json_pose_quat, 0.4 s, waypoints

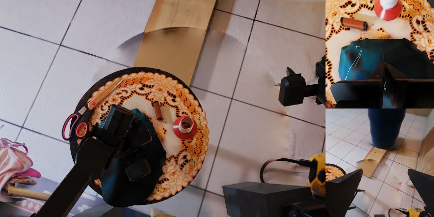R 350 -326 291, 75 -1 -66, 0 -100 1, 86. L 271 91 55, 11 -37 -92, -95 -30 0, 0. Camera 173 32 941, 21 -3 -98, -15 -99 0
{"right": {"position": [0.350, -0.326, 0.291], "rotation": [0.006, 0.910, 0.005, 0.415], "gripper": 0.086}, "left": {"position": [0.271, 0.091, 0.055], "rotation": [0.118, 0.791, -0.580, 0.157], "gripper": 0.000}}

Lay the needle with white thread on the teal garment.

{"right": {"rotation": [0.006, 0.910, 0.004, 0.415]}, "left": {"position": [0.268, 0.091, 0.048], "rotation": [0.117, 0.790, -0.580, 0.158]}}
